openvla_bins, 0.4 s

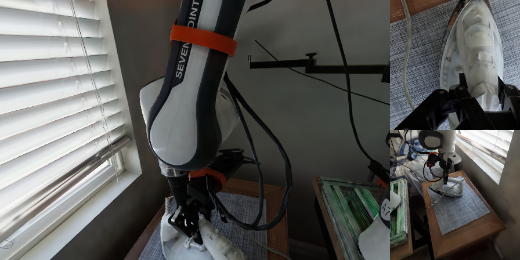R 18 233 431, 25 94 25, -61 35 -71, 35. Camera 516, -6 -92 -39

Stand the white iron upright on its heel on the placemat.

128 131 105 116 183 137 0
